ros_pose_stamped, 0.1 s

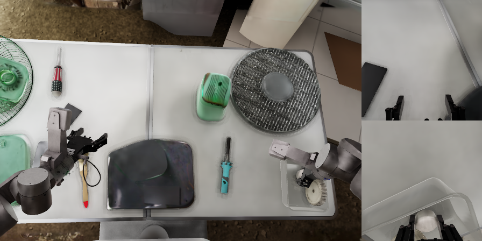R 228 -472 30, -2 -17 -99, 86 -50 7, 37. L 347 183 67, 65 -29 -70, -24 -96 17, 70. Camera 147 -15 878, 29 -8 -95, -1 -100 8
right_pose: {position: {x: 0.2284, y: -0.4720, z: 0.0296}, orientation: {x: 0.865, y: 0.494, z: -0.051, w: 0.070}}
right_gripper: {position: 0.0372}
left_pose: {position: {x: 0.3473, y: 0.1834, z: 0.0672}, orientation: {x: 0.918, y: -0.083, z: 0.368, w: 0.125}}
left_gripper: {position: 0.0702}

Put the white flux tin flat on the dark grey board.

right_pose: {position: {x: 0.2286, y: -0.4700, z: 0.0306}, orientation: {x: 0.865, y: 0.495, z: -0.050, w: 0.069}}
right_gripper: {position: 0.0254}
left_pose: {position: {x: 0.3476, y: 0.1836, z: 0.0674}, orientation: {x: 0.918, y: -0.083, z: 0.368, w: 0.124}}
left_gripper: {position: 0.0699}
